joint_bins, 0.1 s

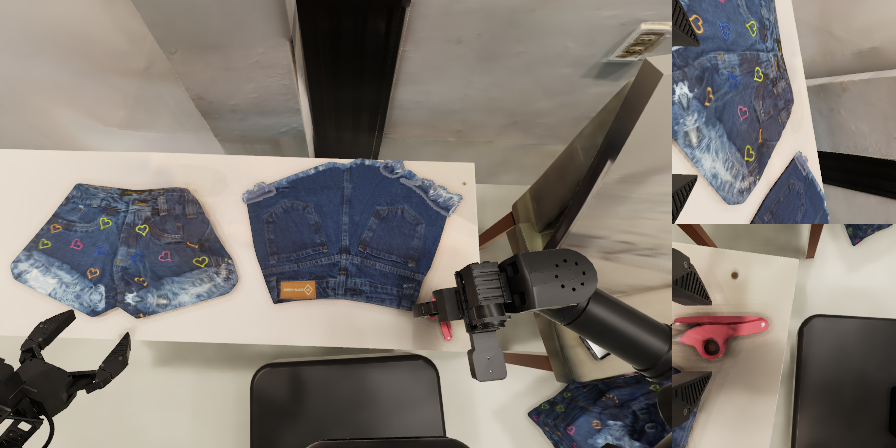R joints -30 -61 49 -126 28 -38 95, 263 -187 33, 0 0 -100, -9 100 0, 63. L joints 35 9 62 -135 5 37 -75, 264 447 118, 75 -31 -59, -39 -92 -1, 108. Camera 215 27 913, 26 -1 -97, -4 -100 0

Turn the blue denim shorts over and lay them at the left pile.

128 128 129 129 130 128 127 149 128 128 128 128 128 128 128 255
